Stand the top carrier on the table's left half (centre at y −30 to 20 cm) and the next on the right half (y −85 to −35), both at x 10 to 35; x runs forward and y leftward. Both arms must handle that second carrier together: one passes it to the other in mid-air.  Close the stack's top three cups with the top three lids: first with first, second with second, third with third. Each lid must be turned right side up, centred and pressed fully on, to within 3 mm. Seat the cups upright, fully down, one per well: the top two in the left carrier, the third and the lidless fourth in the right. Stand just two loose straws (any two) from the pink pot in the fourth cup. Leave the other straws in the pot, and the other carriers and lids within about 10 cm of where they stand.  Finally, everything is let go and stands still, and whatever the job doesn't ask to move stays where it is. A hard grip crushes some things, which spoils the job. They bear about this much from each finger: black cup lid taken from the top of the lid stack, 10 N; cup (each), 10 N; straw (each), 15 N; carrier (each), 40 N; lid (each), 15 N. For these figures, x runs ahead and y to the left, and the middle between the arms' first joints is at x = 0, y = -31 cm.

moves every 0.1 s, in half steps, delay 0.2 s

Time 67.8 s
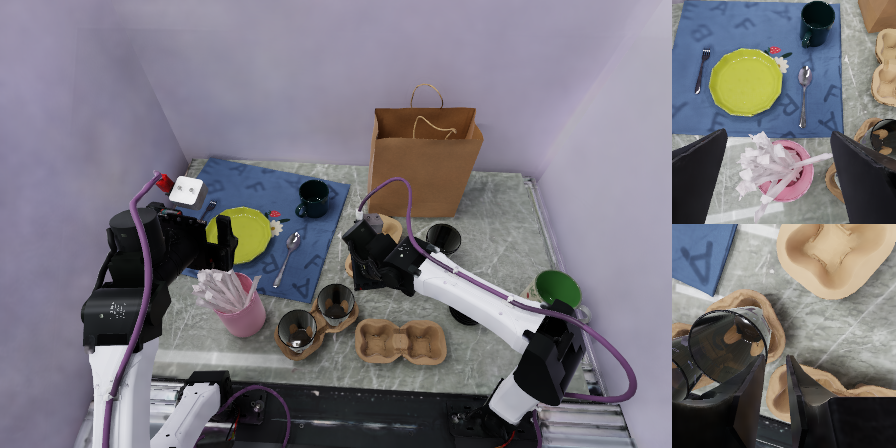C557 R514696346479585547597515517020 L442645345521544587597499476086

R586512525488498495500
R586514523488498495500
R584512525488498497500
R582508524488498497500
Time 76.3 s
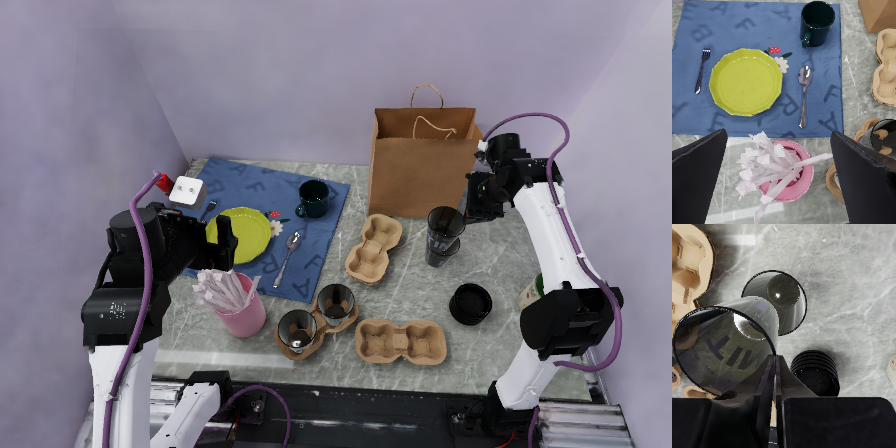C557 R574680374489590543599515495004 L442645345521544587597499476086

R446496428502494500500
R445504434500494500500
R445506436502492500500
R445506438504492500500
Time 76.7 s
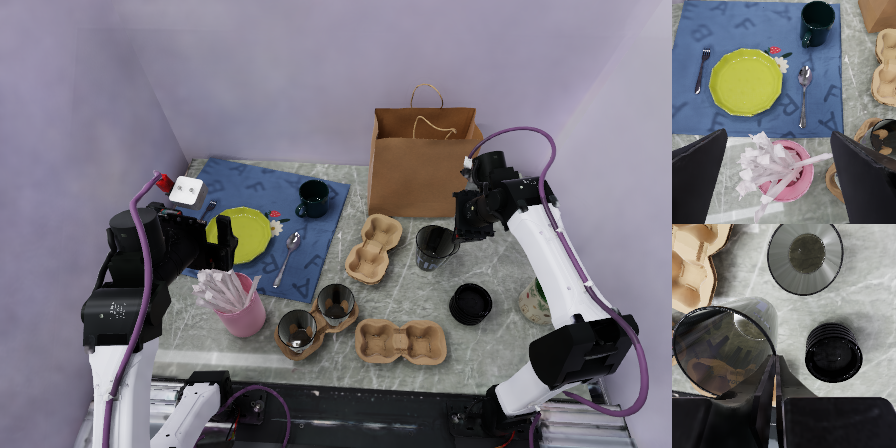C557 R564680359486591540599515501004 L442645345521544587597499476086

R447508438504494500500
R445506438504494500500
R445508442504494500500
R447510442502494500500
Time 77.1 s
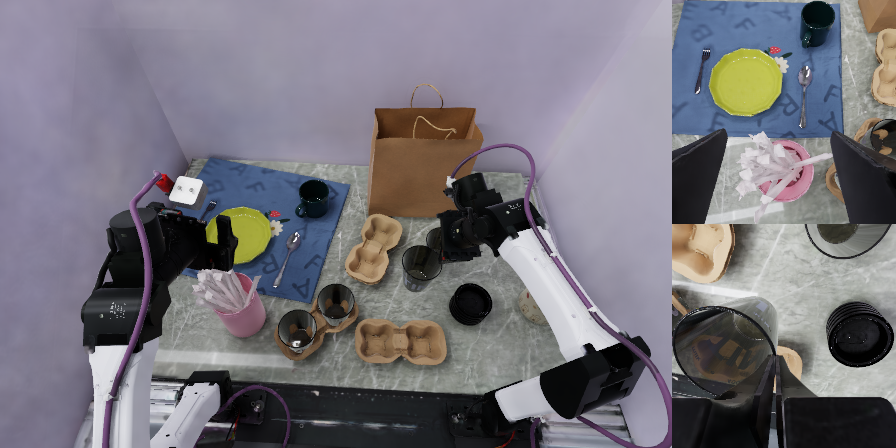C557 R555682347484591539599515507004 L442645345521544587597499476086

R447512442502494500500
R449512442502496500500
R445510442504494500500
R445510442504494502500
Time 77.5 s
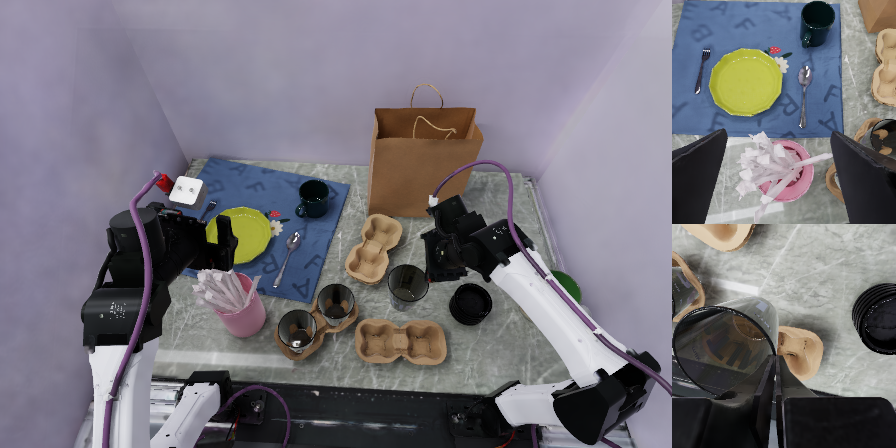C557 R547684338482591538598515512004 L442645345521544587597499476086

R448514448504494502500
R456516455504496502500
R463518467504496500500
R477510484
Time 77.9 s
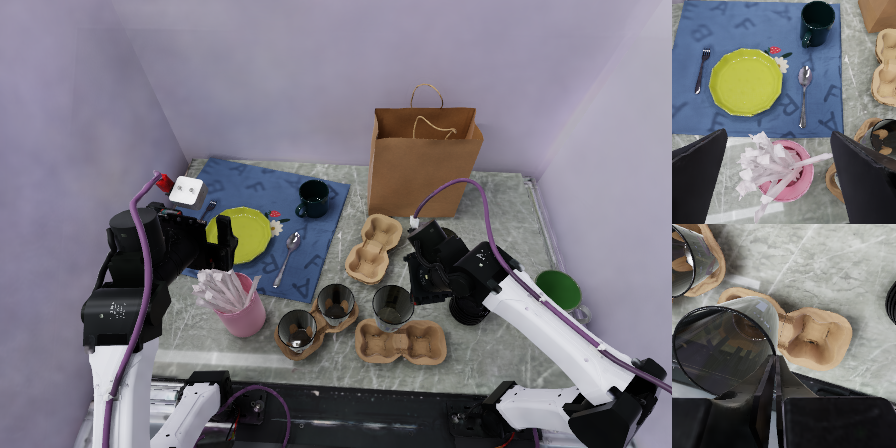C557 R538686328478590537597515519004 L442645345521544587597499476086

R485514491
R494518494
R495524492
R493520492502500498500
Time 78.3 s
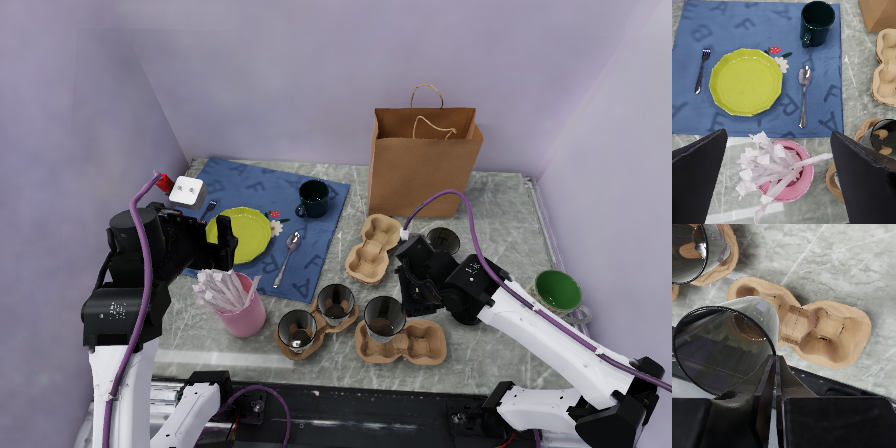C557 R534688324477590537597516521004 L442645345521544587597499476086

R492514497
R492512497
R494514496
R494514494
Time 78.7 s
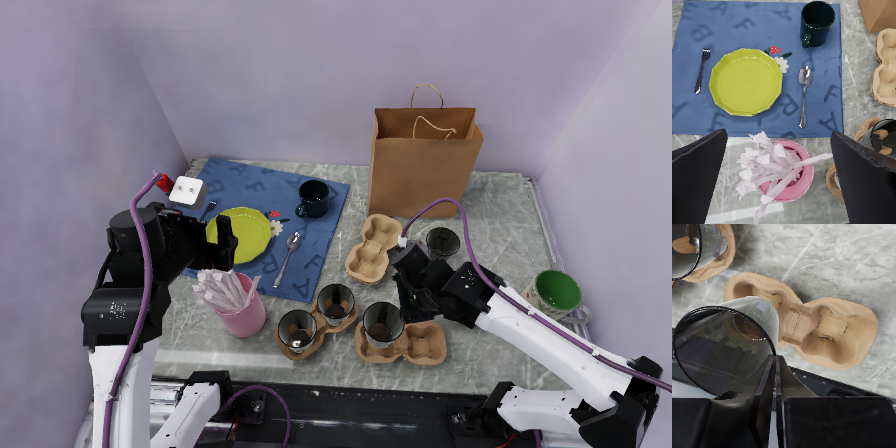C557 R534692322478590537597515521004 L442645345521544587597499476086

R496508498
R496504500
hold
hold
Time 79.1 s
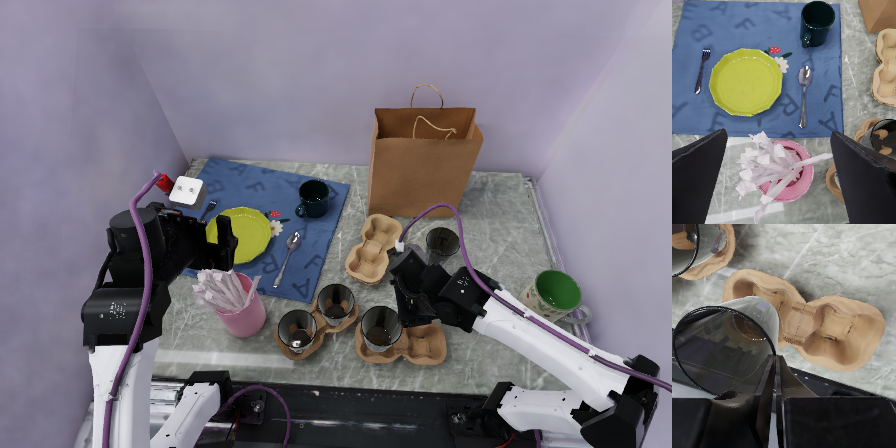C557 R533694321478590536597515521004 L442645345521544587597499476086

hold
hold
hold
hold
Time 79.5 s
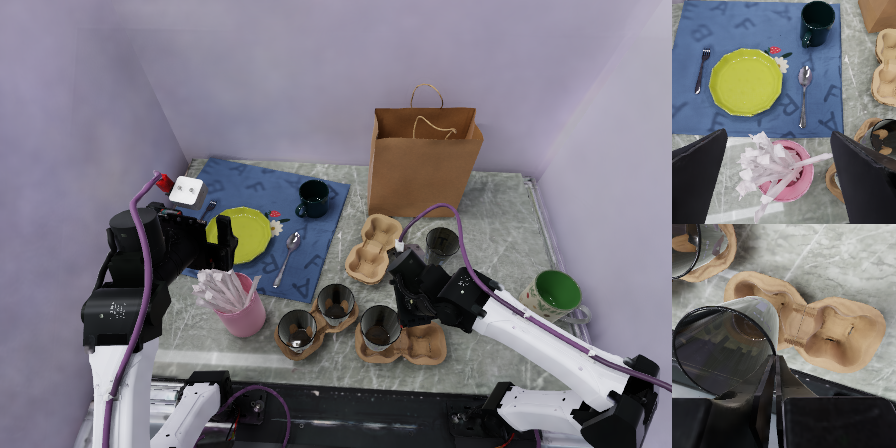C557 R533694321478590537597515521004 L442645345521544587597499476086

R498514506
R495528510502500504500
R495538508
R497540508
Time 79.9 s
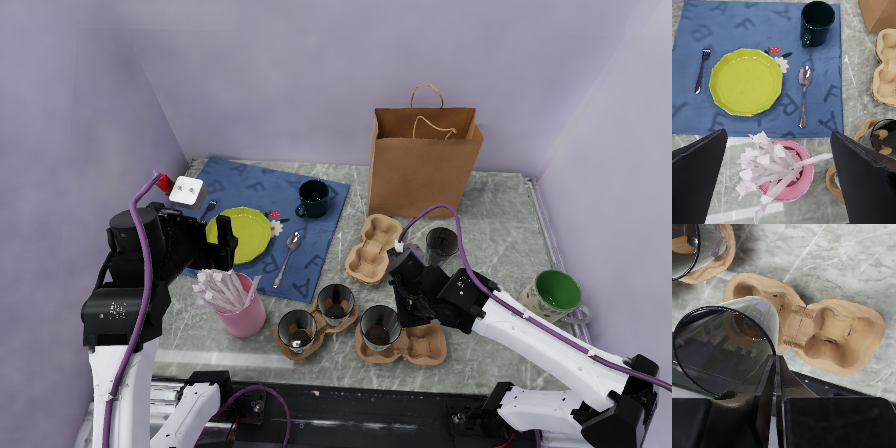C557 R533695321479590538597514521004 L442645345521544587597499476086

R496532506500498502500
R498530504
R498518502
R498510502
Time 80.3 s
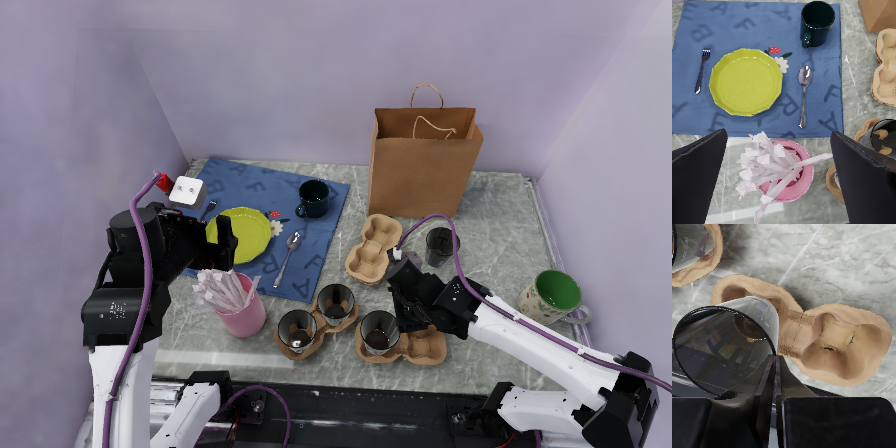C557 R533702321479590538597514521004 L442645345521544587597499476086

R496500504
R496496504
R498496502
hold
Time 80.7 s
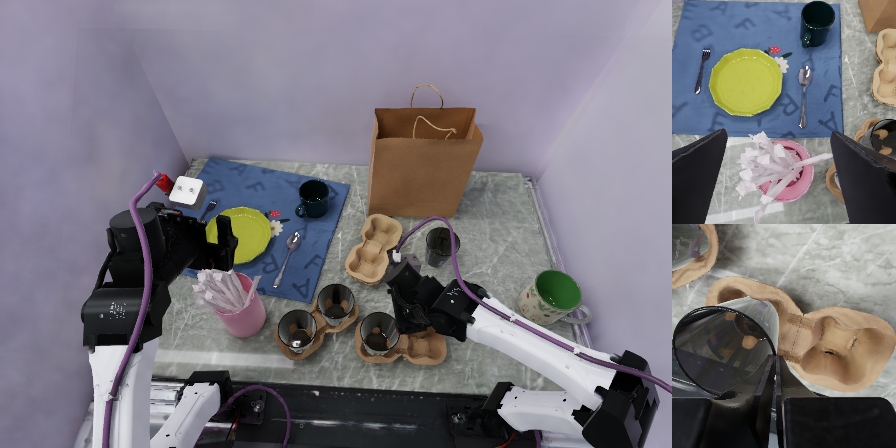C557 R533704321479590538597514521004 L442645345521544587597499476086

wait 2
R498502502
R496506504
R496510502
R498514502
R502520498
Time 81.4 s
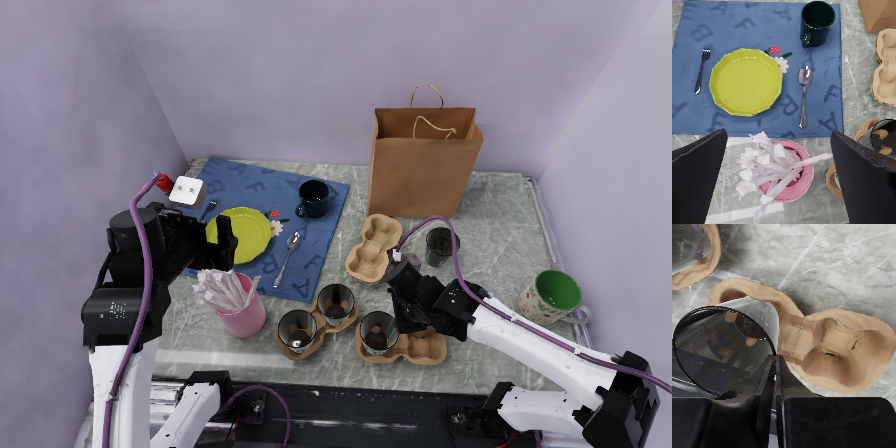C557 R533703321478590538597515521004 L442645345521544587597499476086

R504522496
R502518498
R500510498
R498504500498500500517
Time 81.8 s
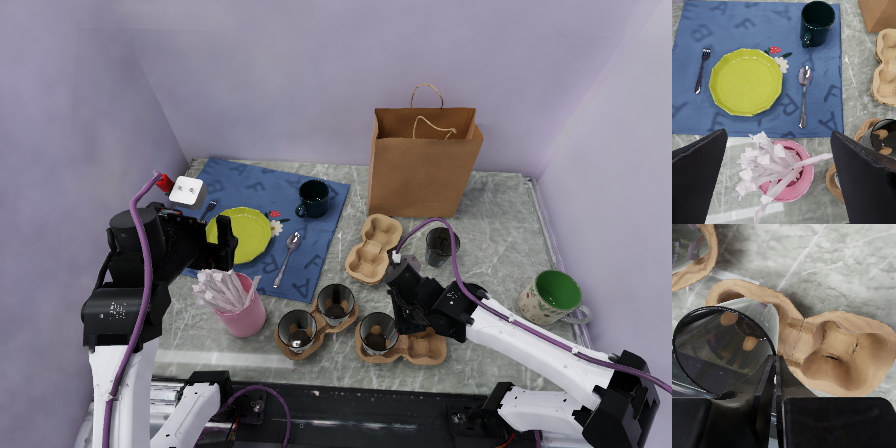C557 R533706321478590538597515521004 L442645345521544587597499476086

R500504500498500500517
R500504500498500498513
R500504500
hold
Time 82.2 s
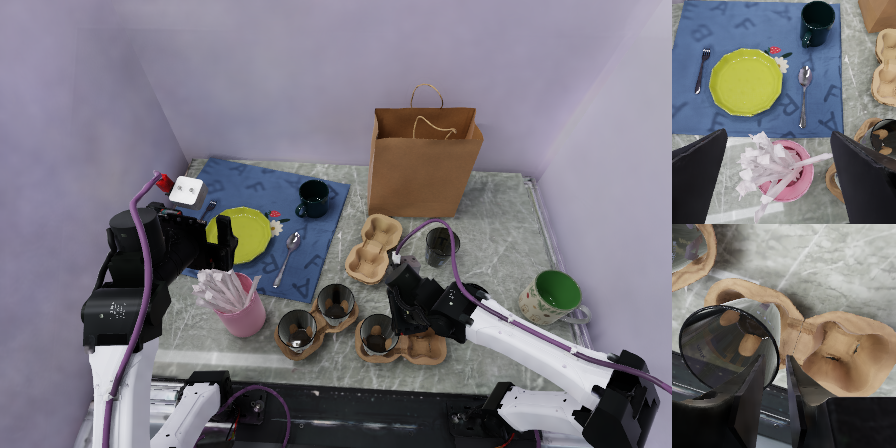C557 R533706321478590538597515521019 L442645345521544587597499476086

hold
R509492491494500494500
R519480482491498491500
R509446491496494494500
R496416504500490500500
R508422531504492504500
R530448548504494502500
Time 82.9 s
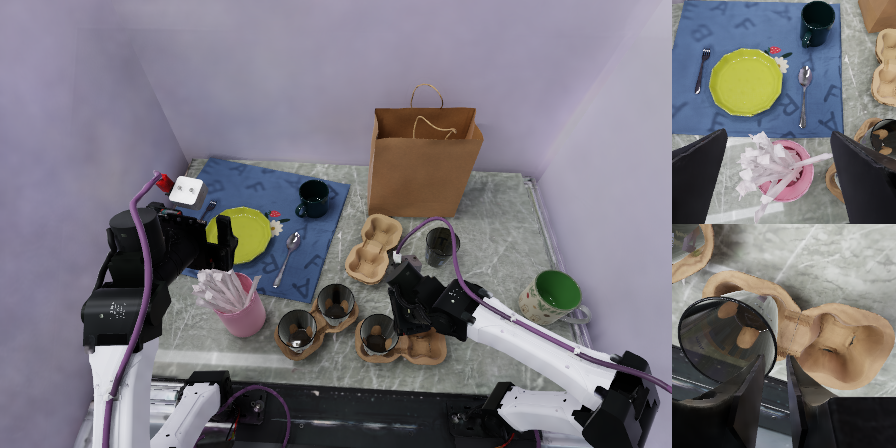C557 R533702321478590537597514522020 L442645345521544587597499476086

R555486556500498496500
R559502558498498494500
R553502560500496496500
R547498564502494498500
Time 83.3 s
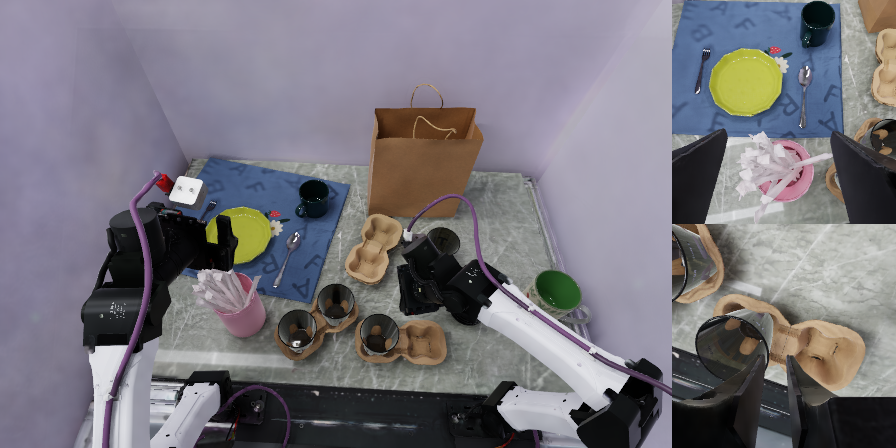C557 R538695329477588540597516521020 L442645345521544587597499476086

R544492571506494500500
R540488577508492503500
R540490579510494503500
R540490581510494503500
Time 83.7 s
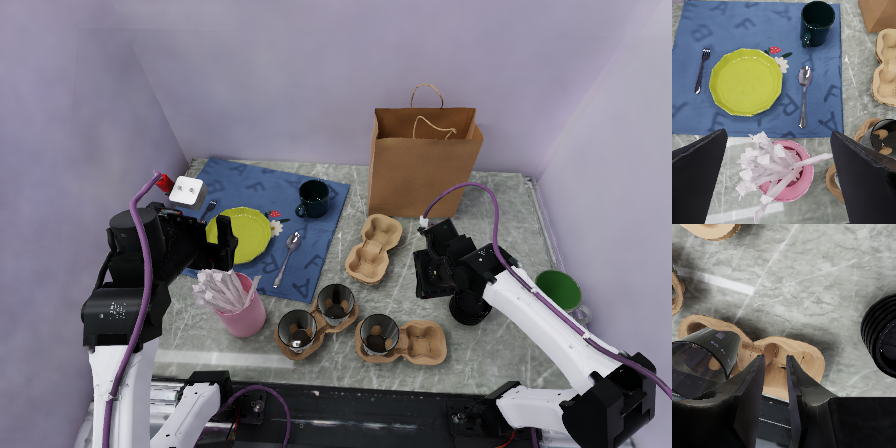C557 R549697340481590539598514517020 L442645345521544587597499476086

R540490581510494503500
R539488583510494503500
R541490583510494503500
R541490583510494503500
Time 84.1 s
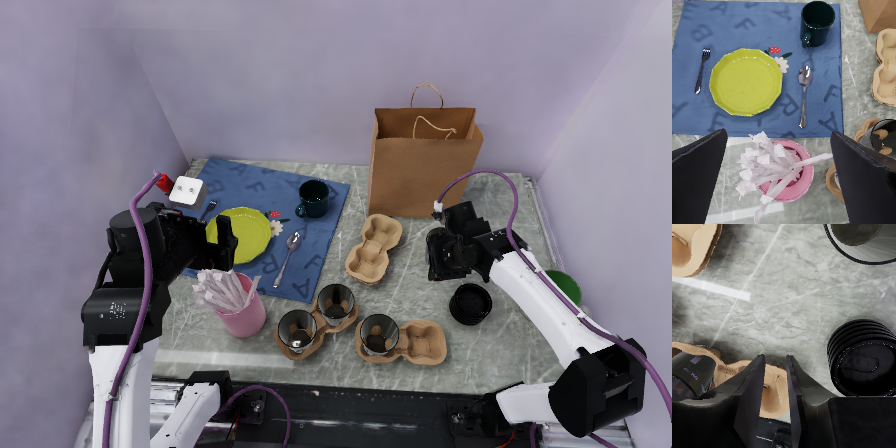C557 R558698351481589541598513516020 L442645345521544587597499476086

R540490581510496503500
R543490583510496503500
R543490583510496503500
R543490585510496503500
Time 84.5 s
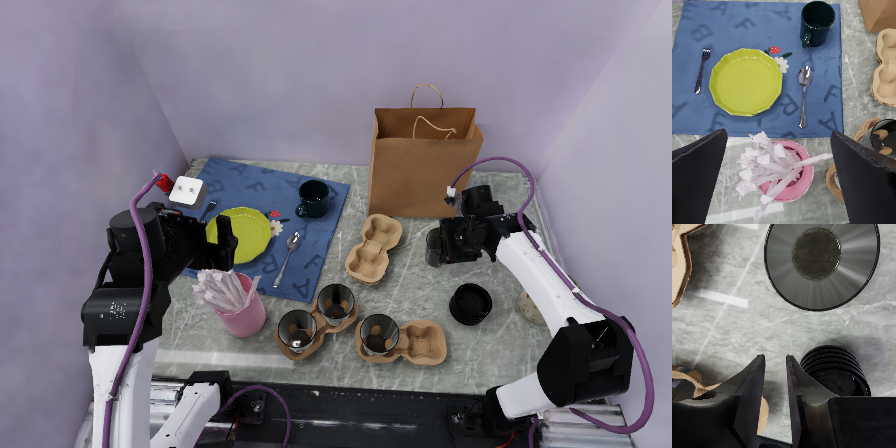C557 R567699362482589542598513514020 L442645345521544587597499476086

R525490562508496503500
R521494557508496503500
R518496551508496503500
R520496555508498503500
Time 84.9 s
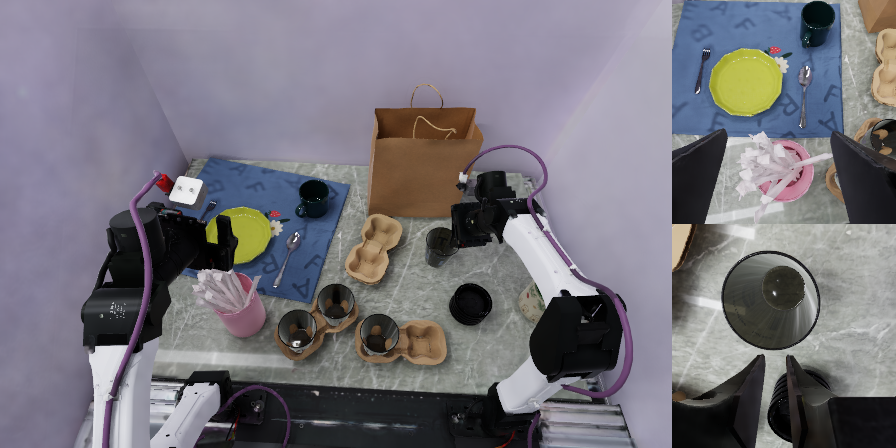C557 R574700371482588544598513513020 L442645345521544587597499476086

R518496547508498503500
R511500537506498502500
R504502530506496504500
R504502530506496504500
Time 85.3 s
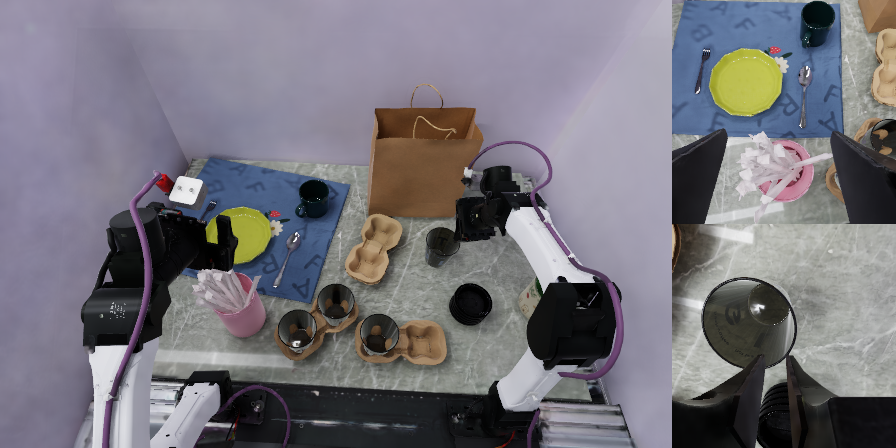C557 R578702376482588545598513512020 L442645345521544587597499476086

R504504530506496504500
R504502528506498502500
R502502528506498502500
R502500528506498502500
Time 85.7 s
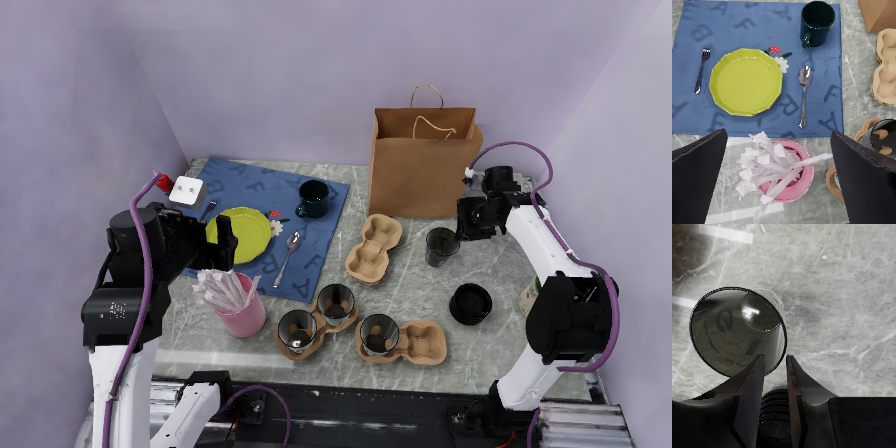C557 R579704378482588545598514513020 L442645345521544587597499476086

R504500528504498504500
R504496524504498504500
R500492522506498504500
R495488518506496502500
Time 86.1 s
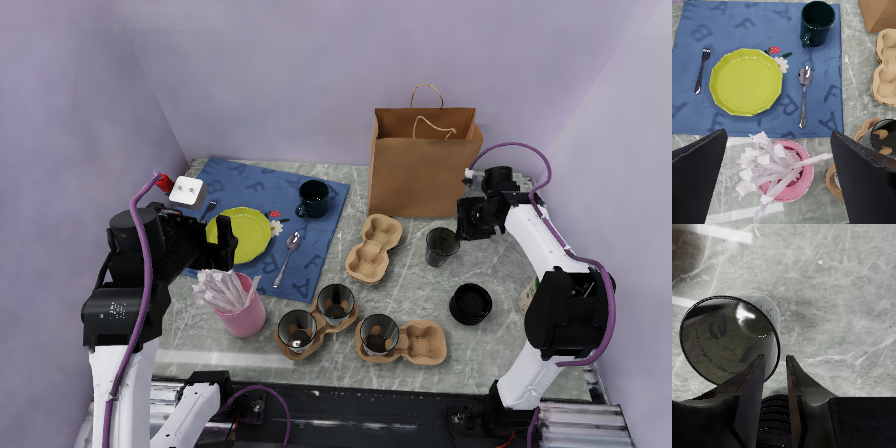C557 R580706379482588544598514512020 L442645345521544587597499476086

R493488517506496502500
R493488515506496502500
R493488515506498504500
R493490515504498504500
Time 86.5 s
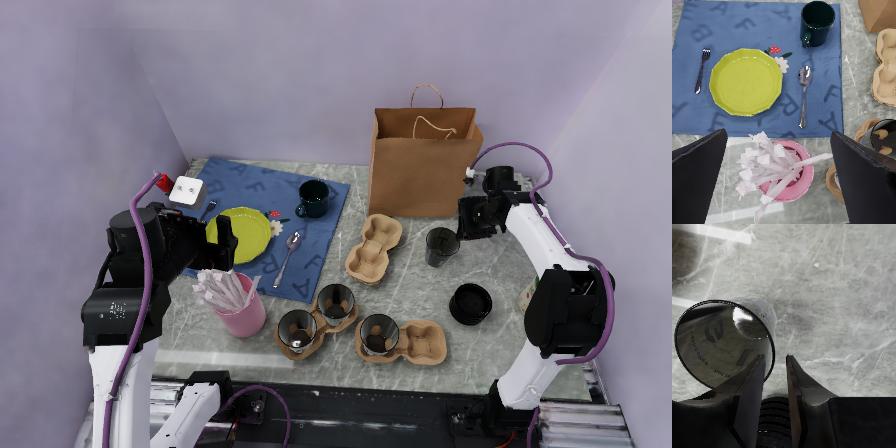C557 R581706380482588545598514512020 L442645345521544587597499476086

R495492510
R496496506
hold
R498504496
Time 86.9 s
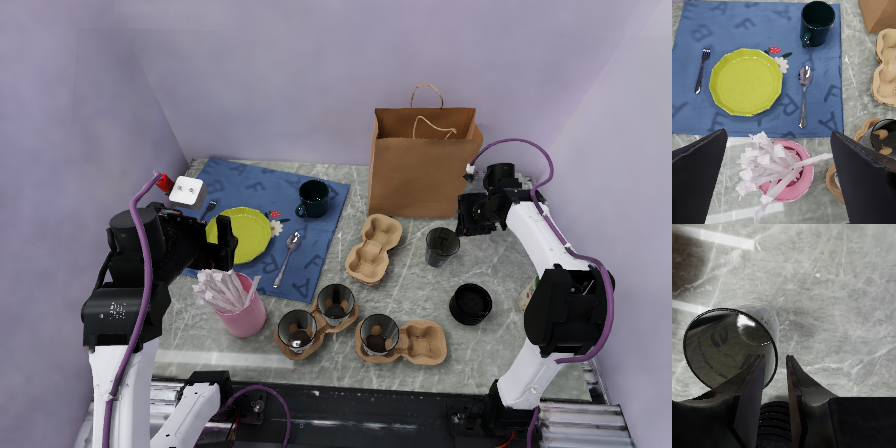C557 R580704382481586547598514514020 L442645345521544587597499476086

R500502496
R500502496
R500502496
R500502496
R500502496
R500502498
R500502496
hold
R500510494
R499516490500500498500
R499520490
R499520490
R502512496
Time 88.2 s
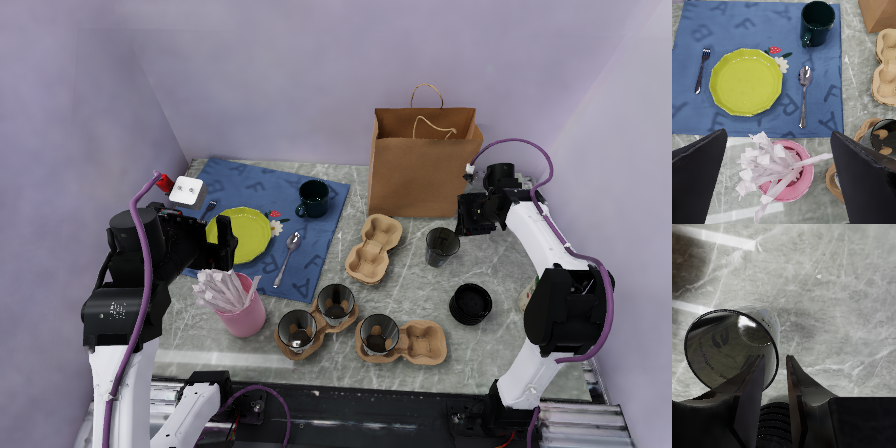C557 R580705382480586546598515514020 L442645345521544587597499476086

R502508502
R502510498
R502512496
R502510494
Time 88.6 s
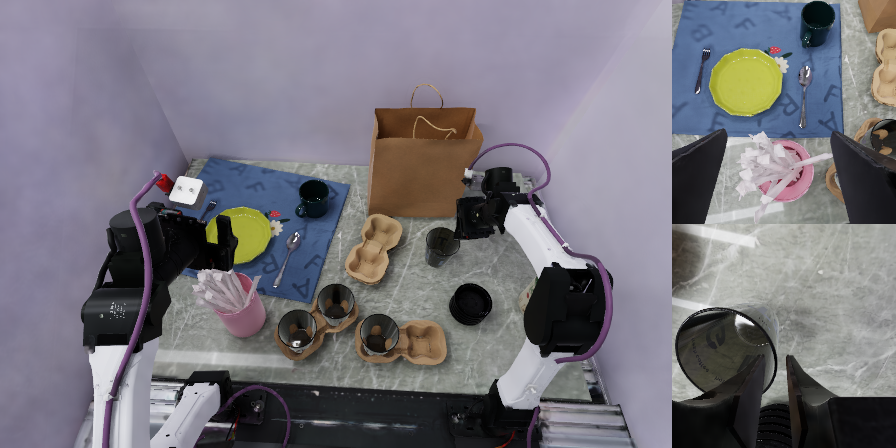C557 R580708381480587546598515514020 L442645345521544587597499476086

R502504496
hold
hold
hold
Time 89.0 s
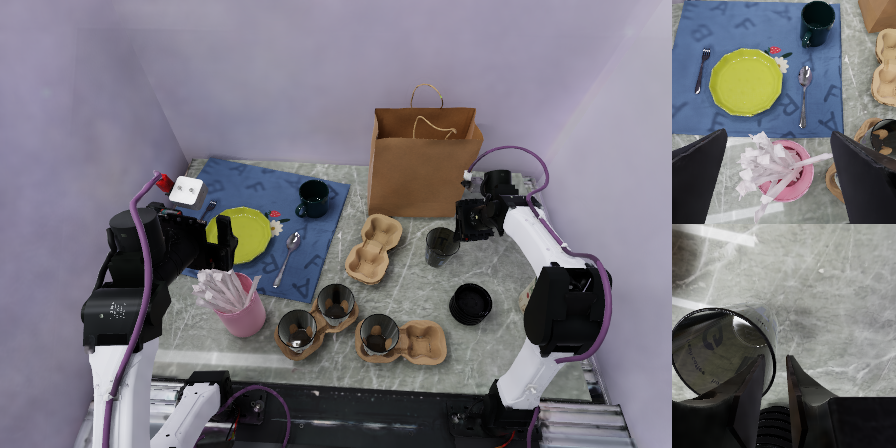C557 R580709381480587545598515514020 L442645345521544587597499476086

R502498498
R502494500
R502490502
R502490502502500498486
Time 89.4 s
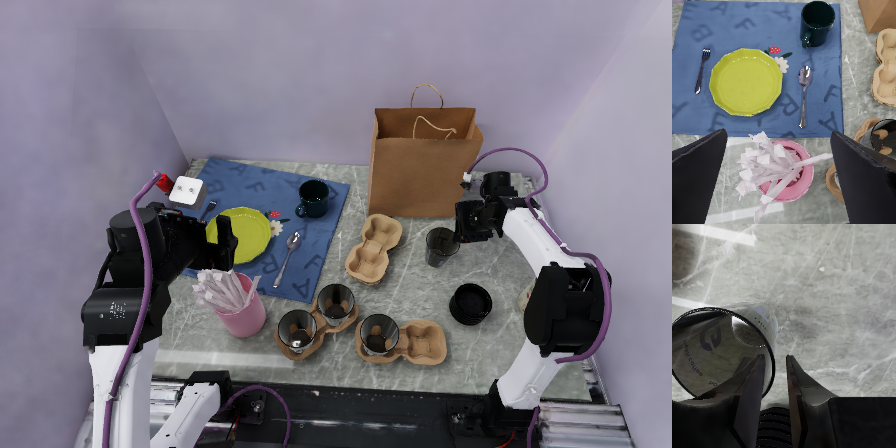C557 R580711380480587545598515514020 L442645345521544587597499476086

R502490500502500500486
R500492500502500500491
R500494500
hold
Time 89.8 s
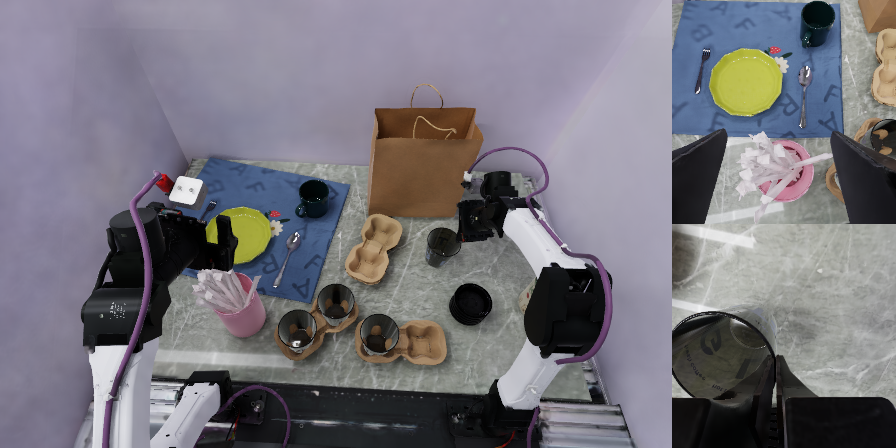C557 R580710381481587546598514513004 L442645345521544587597499476086

hold
R500494496496500500500
R499486492
R499476488494500500500
R499468488494500500500
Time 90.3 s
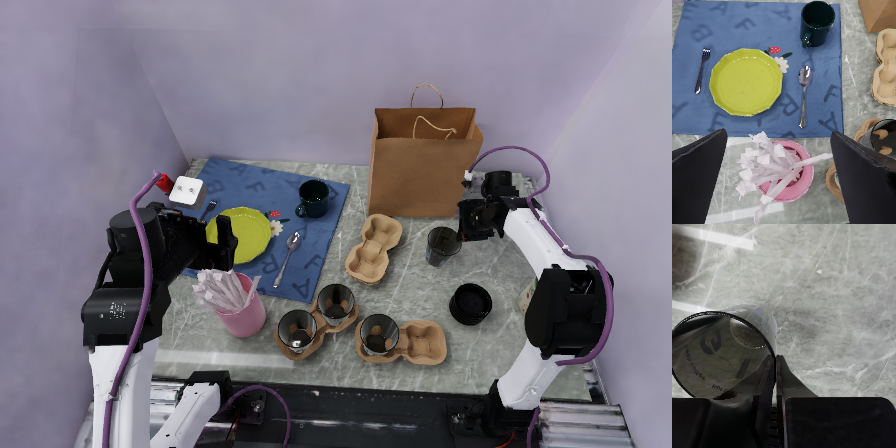C557 R580709380481586547598514514004 L442645345521544587597499476086

R499450492
R499440492496500500500
R499434488494500500500
R499432482492500501500
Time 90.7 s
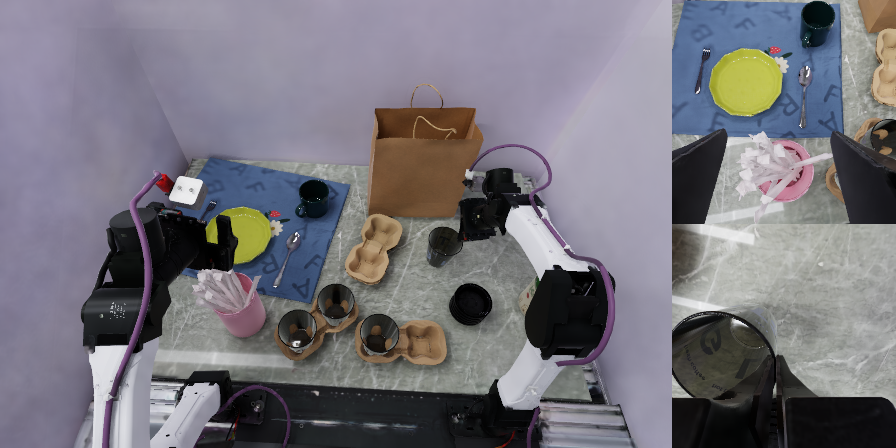C557 R580706379481587545598515513004 L442645345521544587597499476086

R499422484492500501500
R499414488494500500500
R497406488500502500500
R493414485502502500500
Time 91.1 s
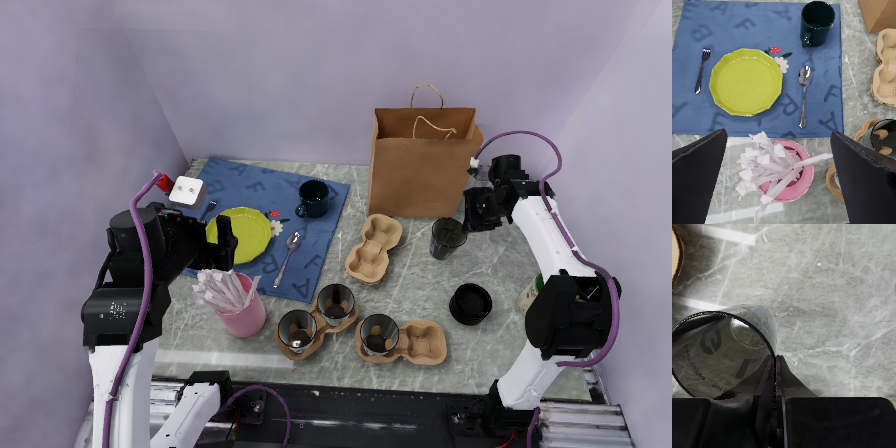C557 R580693380481587546598514513004 L442645345521544587597499476086

R482452451
R474472424
R468486404494500502500
R468500396492500503500
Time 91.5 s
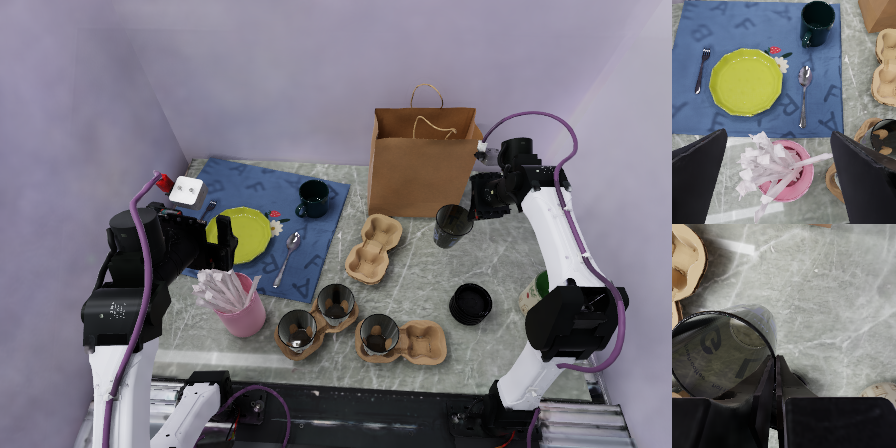C557 R580683379482585549598513515004 L442645345521544587597499476086

R470510402492502503500
R471518408490502503500
R471520412490504503500
R471518416492504503500
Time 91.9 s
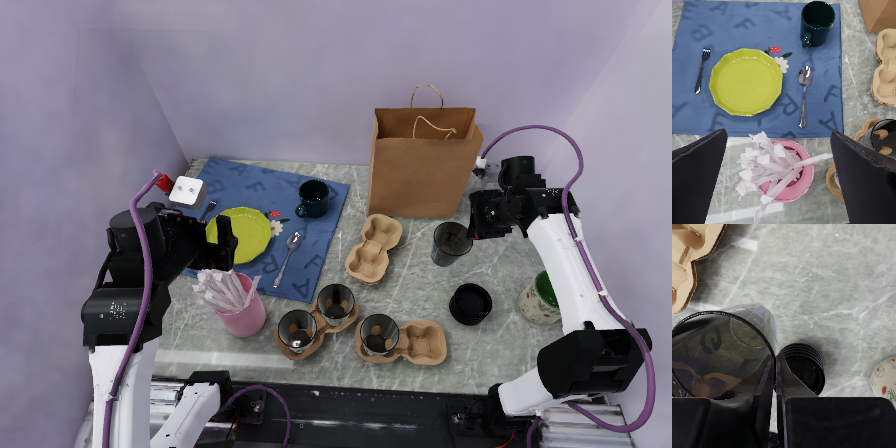C557 R574680361480585549598513517004 L442645345521544587597499476086

R471520416492504501500
R471522414492504501500
R473524416492504501500
R475526414490506501500
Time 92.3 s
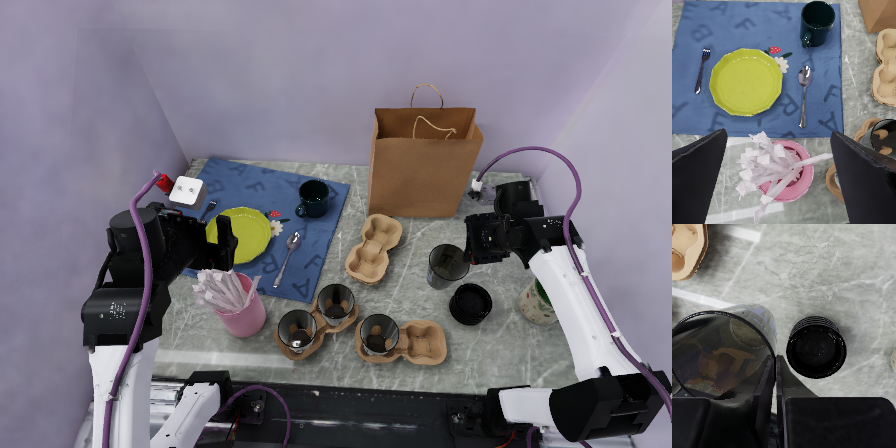C557 R570681349479585548597513519004 L442645345521544587597499476086

R475526416490506501500
R475526416490506501500
R476530422490504501500
R479532431490504501500
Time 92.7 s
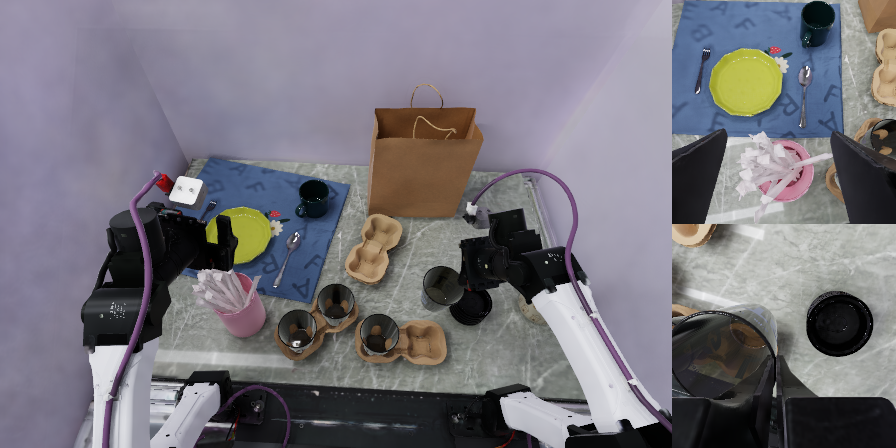C557 R565682336478584549597513521004 L442645345521544587597499476086

R484534445490504501500
R489538461488506499500
R496542472488508497500
R498540480488508497500
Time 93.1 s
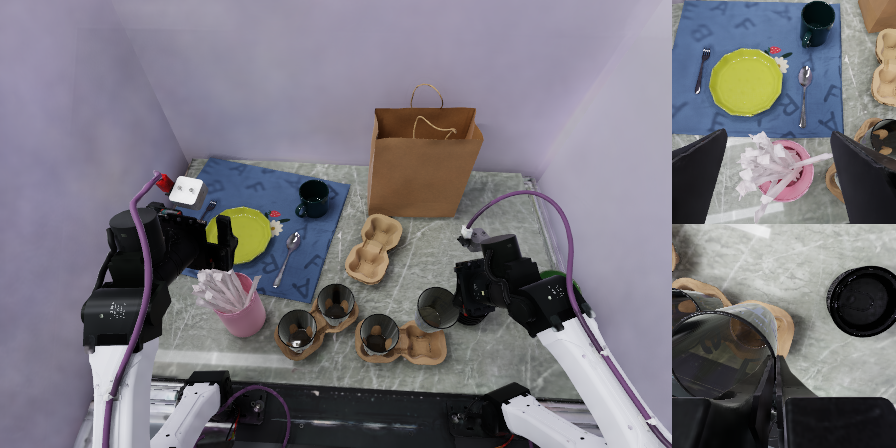C557 R561685325475583549596514524004 L442645345521544587597499476086

R499536486490506497500
R497530490492506499500
R496526494494504498500
R496526496496504500500
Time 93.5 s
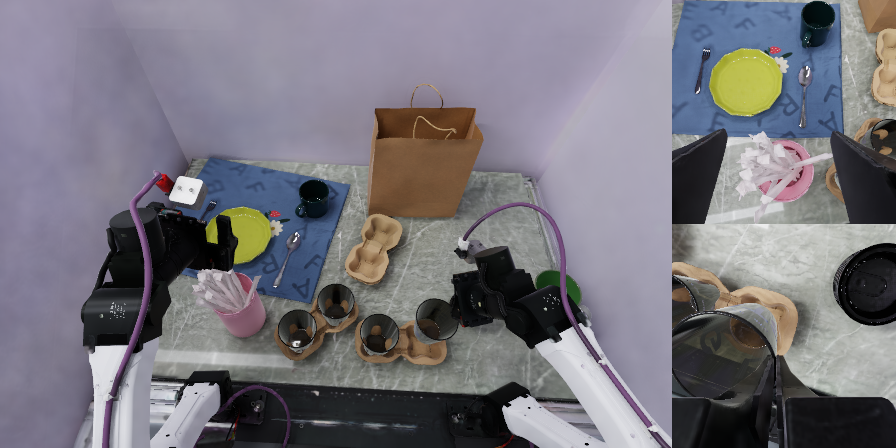C557 R561689321476585547596514524004 L442645345521544587597499476086

R494524496496504500500
R496520500496506500500
R494514504496506500500
R497512508496506498500
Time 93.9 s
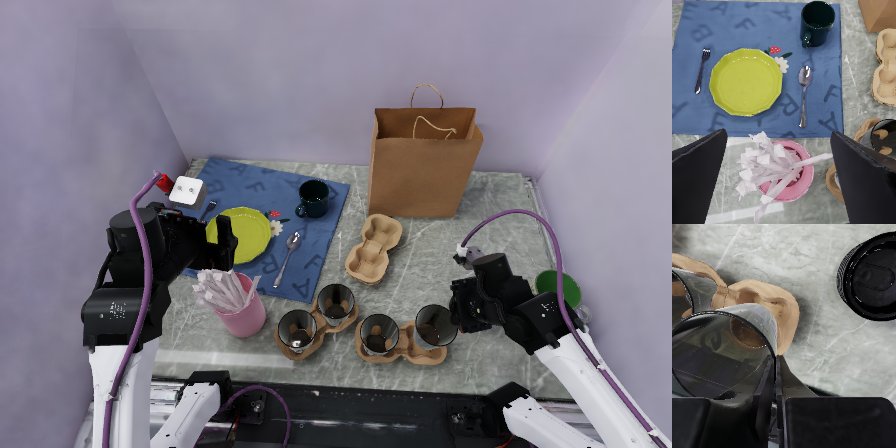C557 R561692319476585546596514524004 L442645345521544587597499476086

R496512506496506498500
R496512506496504498500
R496512506494504498500
R498510506496504498500
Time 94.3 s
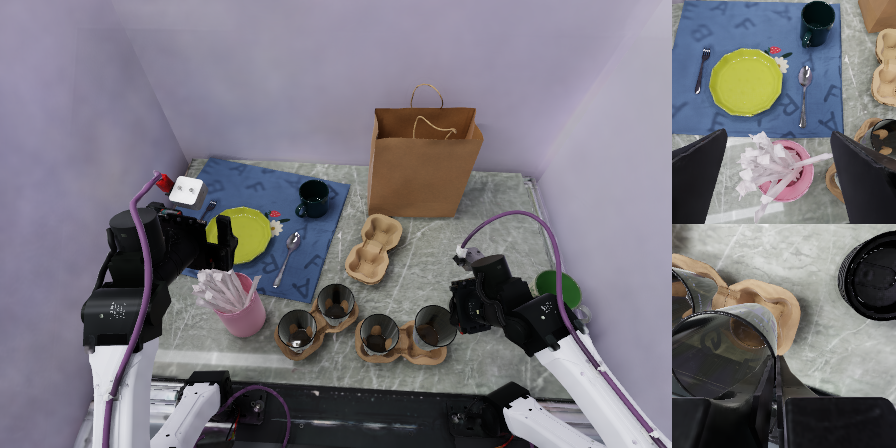C557 R560692319476585547596514523004 L442645345521544587597499476086

R498508504
R500504502
hold
hold
